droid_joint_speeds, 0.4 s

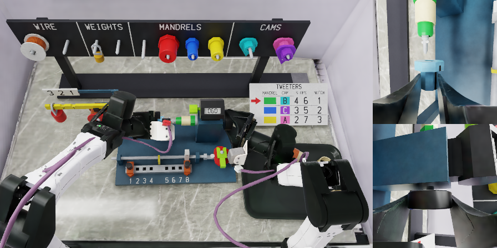R joints 4 105 33 59 -56 -88, 409 -157 126, 48 87 -11, 23 0 97, 64. L joints -24 99 67 -13 29 66, 401 69 131, 37 -70 -62, -86 0 -52, 26. Camera -24 5 951, 46 -3 -89, -2 -100 3

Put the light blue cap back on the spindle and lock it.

[0.00, 0.00, 0.00, 0.00, 0.00, 0.00, 0.74, 0.00, 0.00, -0.01, 0.01, -0.01, -0.01, 1.00]
